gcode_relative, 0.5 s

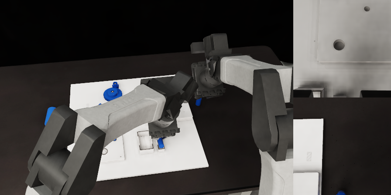R 481 -269 60, 62 -3 -78, -4 -100 0, 30. L 368 -112 33, 52 -1 -85, -2 -100 0, 11. Camera -121 10 706, 69 -12 -71, -16 -99 0

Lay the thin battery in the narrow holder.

T1 G91 G1 X9.1 Y-0.4 Z-13.6 A-0.3 B-0.2 C0.0 S30.7
T2 G91 G1 X-2.1 Y0.9 Z-1.6 A0.1 B-0.2 C0.1 S0.0
